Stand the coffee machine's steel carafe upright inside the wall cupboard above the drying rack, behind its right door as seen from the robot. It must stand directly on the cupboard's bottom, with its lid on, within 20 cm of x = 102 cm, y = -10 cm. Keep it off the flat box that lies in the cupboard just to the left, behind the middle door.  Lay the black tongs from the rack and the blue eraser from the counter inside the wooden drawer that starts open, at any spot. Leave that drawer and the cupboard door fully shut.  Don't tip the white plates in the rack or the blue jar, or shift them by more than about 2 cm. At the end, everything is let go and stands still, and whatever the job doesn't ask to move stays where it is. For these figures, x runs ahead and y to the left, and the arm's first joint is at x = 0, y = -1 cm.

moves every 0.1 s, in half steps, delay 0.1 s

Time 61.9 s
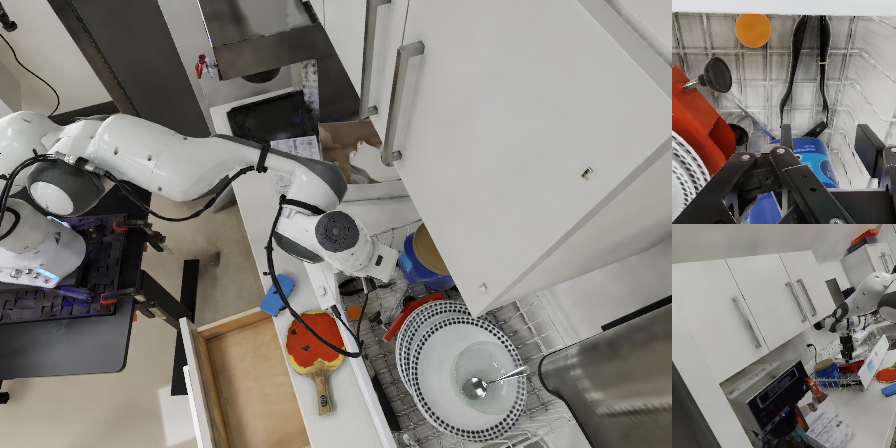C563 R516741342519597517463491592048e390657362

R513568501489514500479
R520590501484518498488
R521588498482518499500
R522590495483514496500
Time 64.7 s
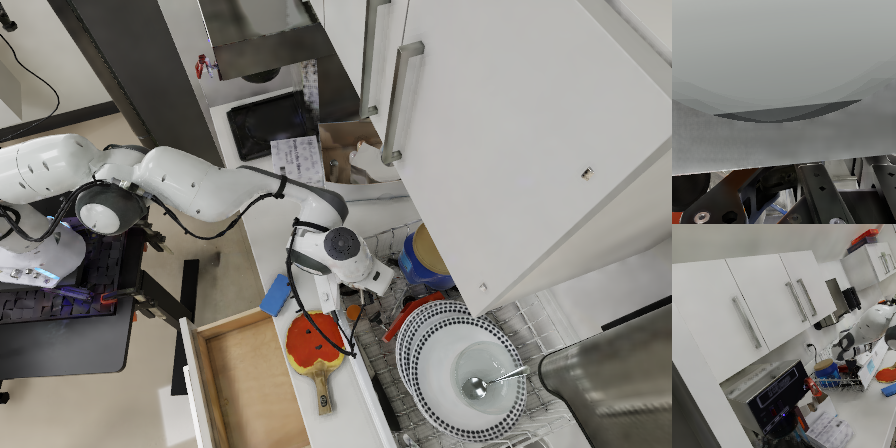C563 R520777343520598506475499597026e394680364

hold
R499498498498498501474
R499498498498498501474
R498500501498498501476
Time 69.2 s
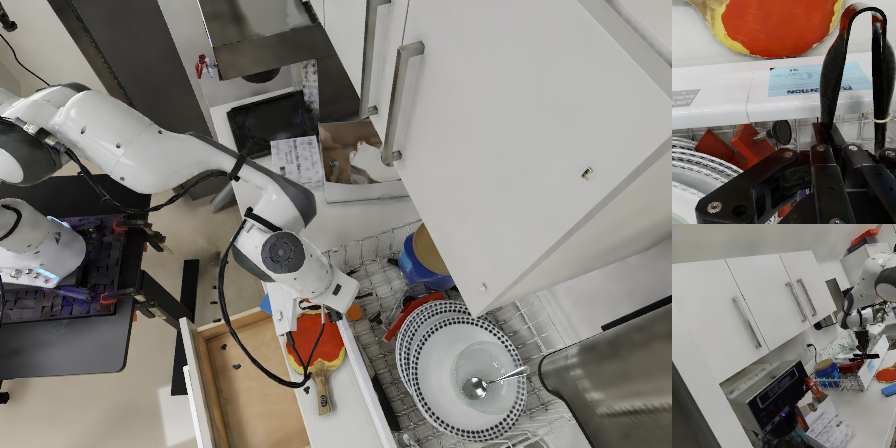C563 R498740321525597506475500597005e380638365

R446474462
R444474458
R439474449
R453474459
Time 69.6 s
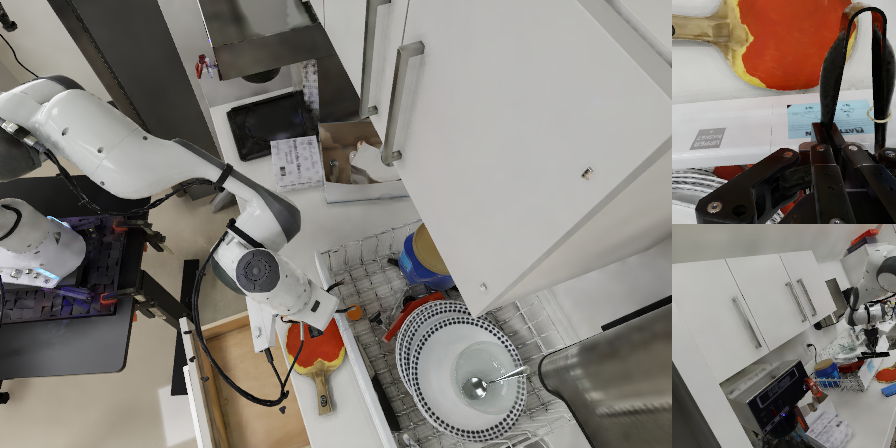C563 R488741313524597506475501597005e377633364

R454476456503502497495
R453480452502504495495
R448486446502506495495
R460486456502506495495
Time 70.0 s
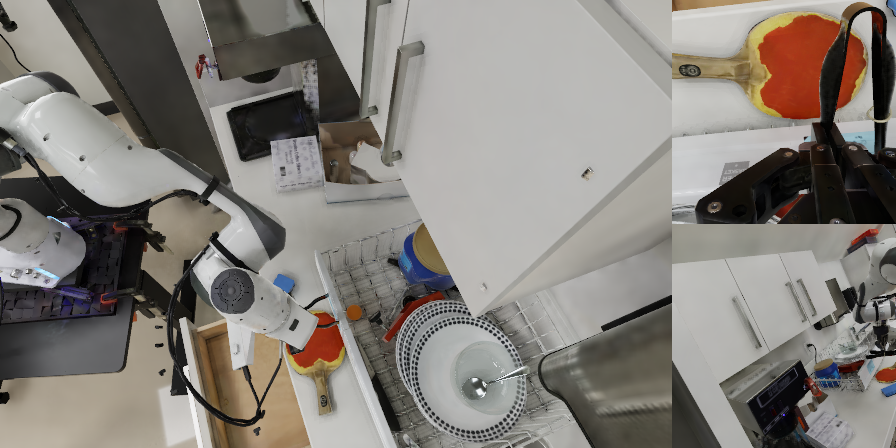C563 R479742305524597505477500597005e374630362

R462492455502510495495
R463498452502514495495
R460506445502518495495
R470500454502514495495
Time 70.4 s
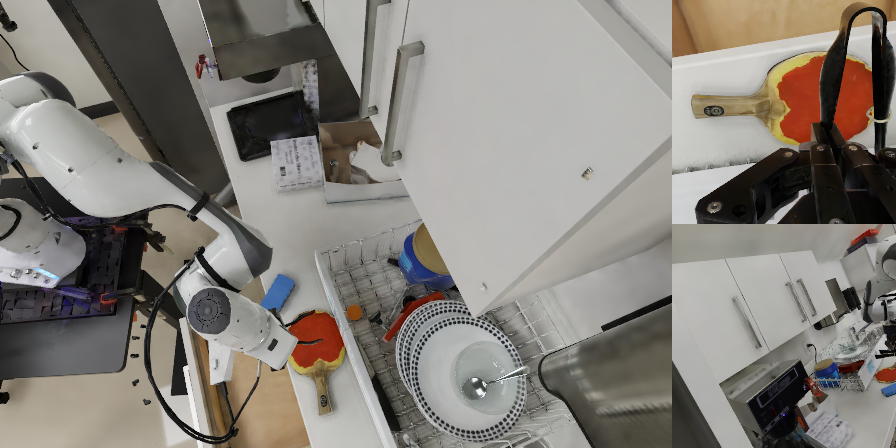C563 R470746298523597504485500599005e372629360

R475508454502518495495
R479516453502524495495
R479526448500530496495
R479538442499536498495
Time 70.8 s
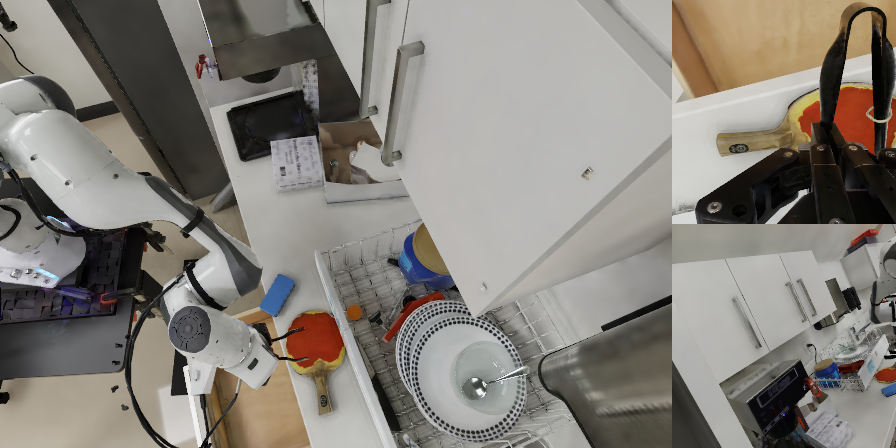C563 R462752291524597502496499600005e373629358

R482546438499540498495
R489546442500538500495
R491550441500540500495
R494550438498542501495
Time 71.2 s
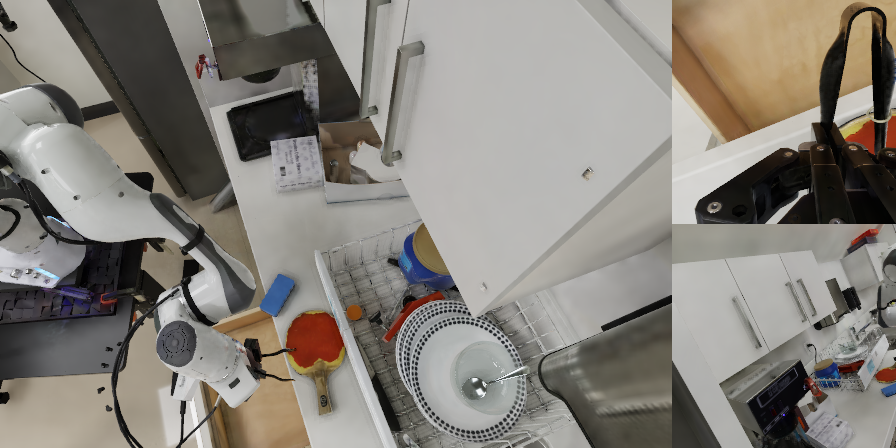C563 R455761284522598498515498599005e375632357

R498546441497538499495
R497550439497538499495
R496554437499538498495
R499552438499538498495
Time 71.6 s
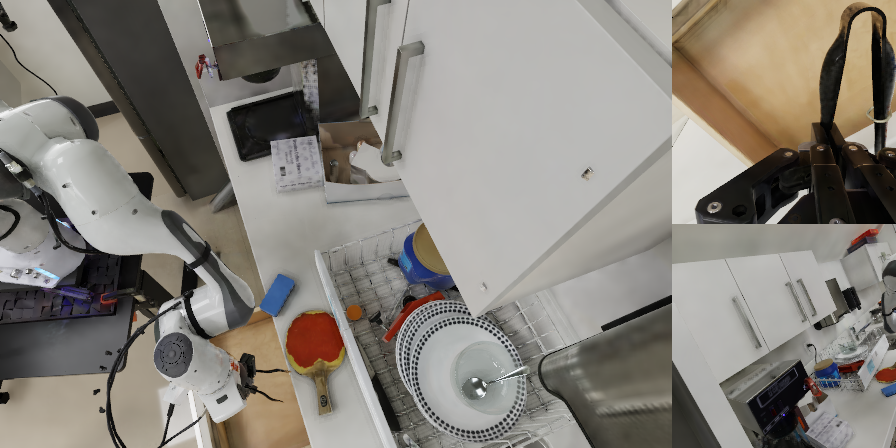C563 R448770277519598493534500594005e379638356

R506562441499534498495
R515570446498530496495
R521578451498528496495
R529564460500520496495
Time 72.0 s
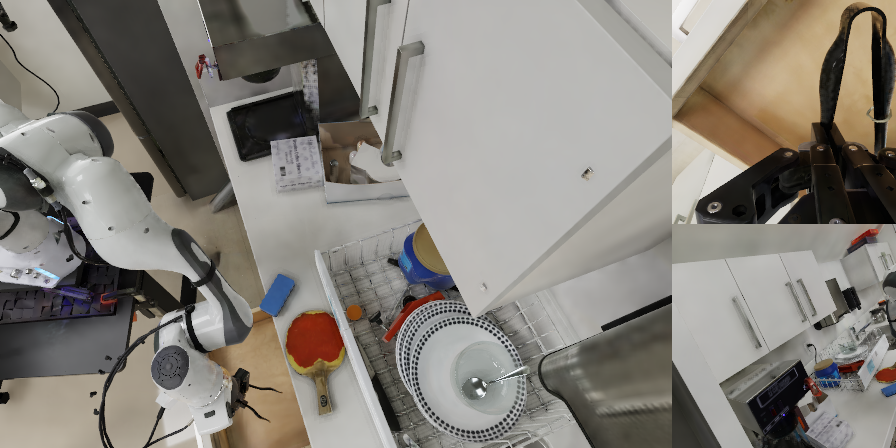C563 R442780271516598490549501587005e383644354

R537570468500514496495
R543576474500510494495
R544586476499508492495
R545574478501506491495
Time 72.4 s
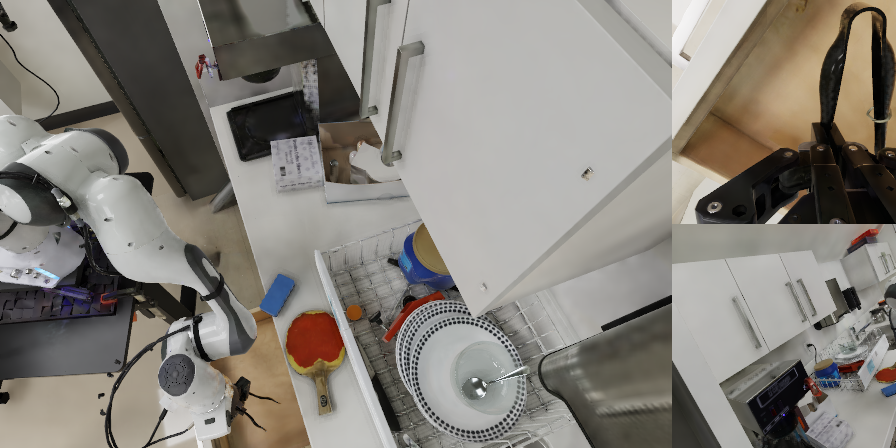C563 R440791269514598489554502584005e387653351

R544578480501504493495
R548580480501502493495
R549578482501500491495
R550572484501498491495
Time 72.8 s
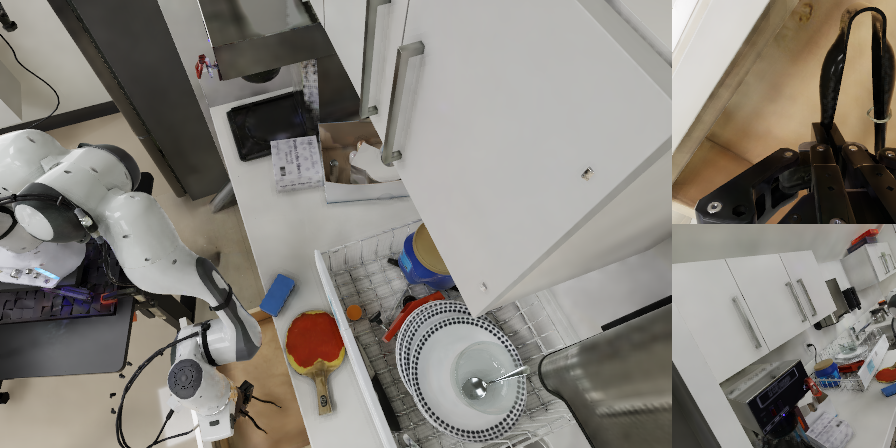C563 R440803268513598488557502582005e389661349

R548564485501498491495
R550554484501498491495
R550544484501498491495
R548534485501498491495
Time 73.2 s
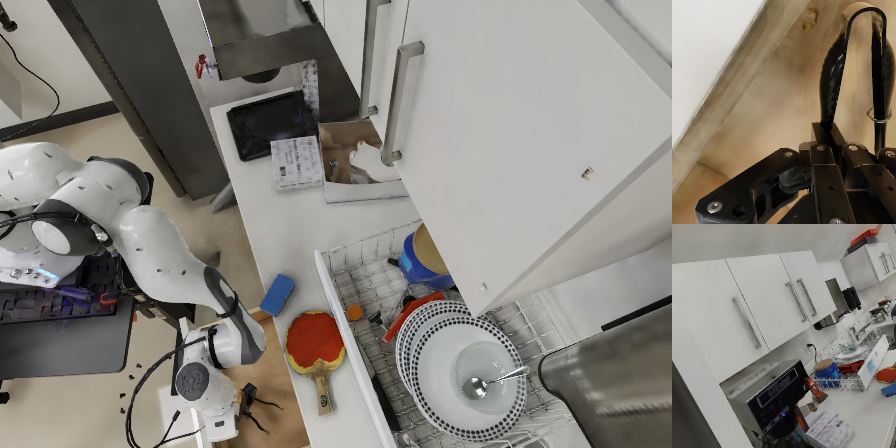C563 R440812268513598488556503583005e391669347

R547528488500498489495
R547522488502498488495
R546520490503498490495
R545520488503498490495
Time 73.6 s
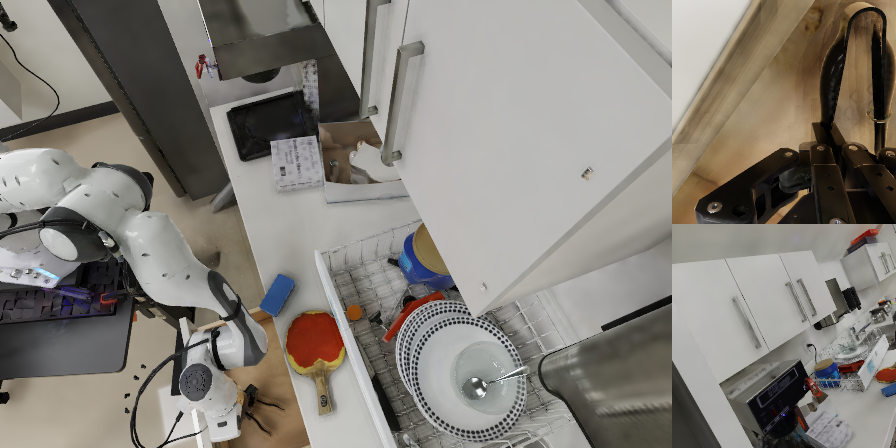C563 R440815268513598488556503583005e391672346

R545522488503498490495
R544520491503498490495
R544514491503498490495
R544508491503498490495
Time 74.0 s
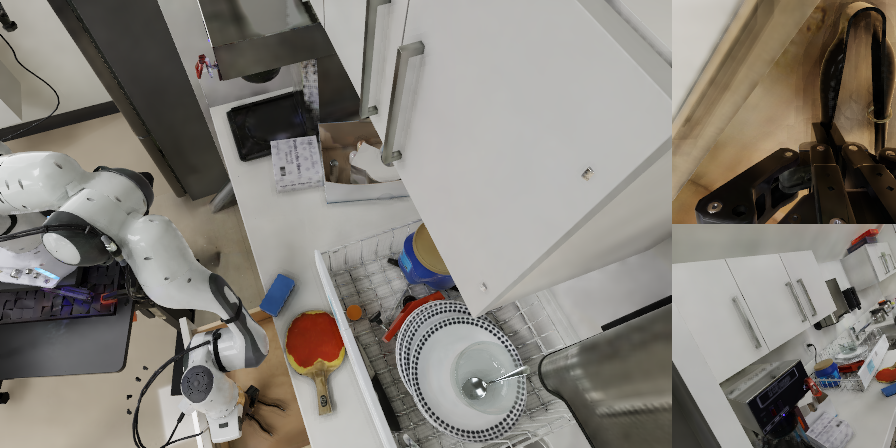C563 R441817267513598488556503583005e391674345

R543508494503500490495
R541506494503500490495
R541506494503498492495
R536506494501498493495
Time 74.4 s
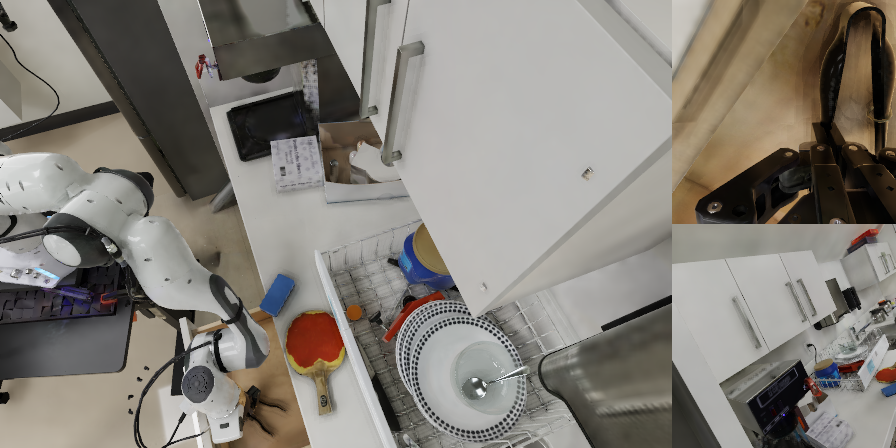C563 R442818267515598488556502583005e391675344

R527504493
R518502497
R511502500
R503502503
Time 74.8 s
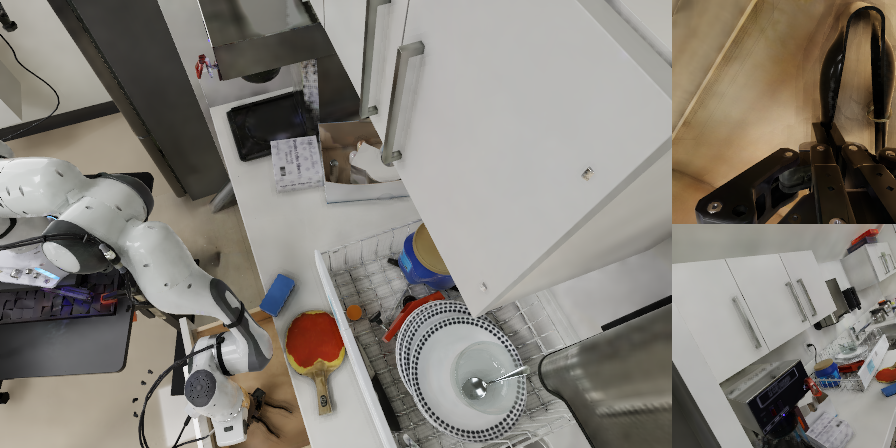C563 R446818266517598488556500583005e391676342

R500502504
R498502505
R497502503
R497502503
R497502503
R497502503
R497502503
R497502503
R497502503
R497500503501500502517
